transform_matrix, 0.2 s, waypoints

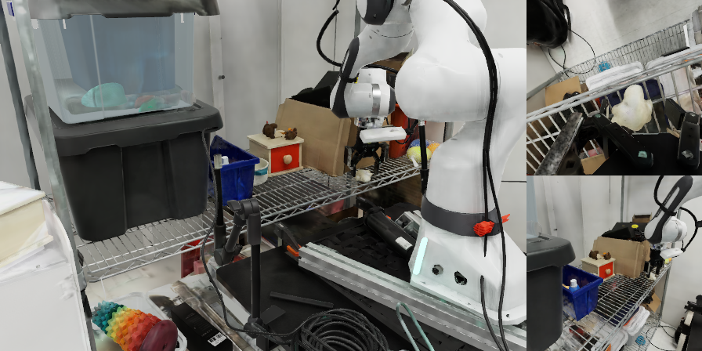R 581 -348 26, 3 -4 -100, 31 95 -2, 77. Camera -428 650 569, 80 -48 -37, -52 -85 -1
matrix: -0.950 0.310 0.034 0.581 0.309 0.950 -0.035 -0.348 -0.043 -0.023 -0.999 0.026; gripper: 0.077

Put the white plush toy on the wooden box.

matrix: -0.950 0.307 0.060 0.590 0.304 0.951 -0.048 -0.355 -0.072 -0.027 -0.997 0.015; gripper: 0.076
